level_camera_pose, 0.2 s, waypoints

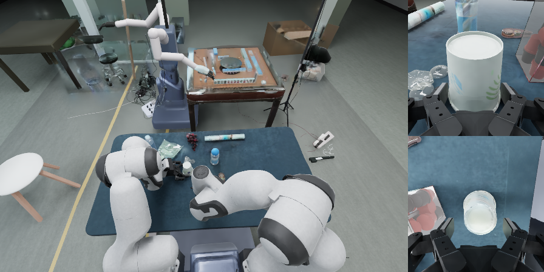R -24 1010 357, 0 100 1, 6 1 -100, 71. L -134 1102 586, 85 47 24, 28 0 -96, 74. Camera 1117, -1 78 63, 100 2 0
R494753339500600501506501400071 L467775396585547524528500404074

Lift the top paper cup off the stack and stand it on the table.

R494741340500600500507500400071
